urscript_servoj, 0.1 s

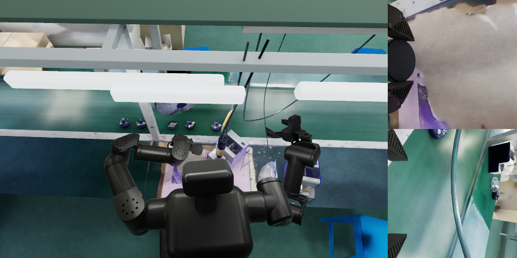R joints 2 -23 -35 -120 10 56 67, 488 -451 156, 77 29 -57, 37 -93 2, 108. L joints -80 29 -112 -117 -31 78 -86, 405 126 33, 22 28 -94, -93 34 -12, 65. Camera -128 41 1204, 51 -3 -86, -8 -100 -1
servoj([0.0297, -0.4020, -0.6050, -2.0963, 0.1825, 0.9708, 1.1775]) # right
rq_move(0) # right
servoj([-1.3993, 0.5135, -1.9484, -2.0419, -0.5376, 1.3675, -1.4968]) # left
rq_move(101) # left

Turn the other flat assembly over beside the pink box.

servoj([-1.3862, 0.5114, -1.9466, -2.0295, -0.5368, 1.3635, -1.4847]) # left
rq_move(60) # left
